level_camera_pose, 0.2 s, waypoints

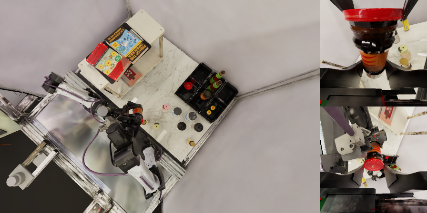R -135 688 6, -13 81 58, 37 -50 78, 66. L -134 781 73, 100 3 -4, -5 61 -79, 64. Camera 1024, -1 99 13, 100 1 0
R466672252487581558537450578066 L466695268600503496495561421064

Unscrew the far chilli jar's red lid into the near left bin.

R467669250488581558517444581050 L466695268600502495495560420046
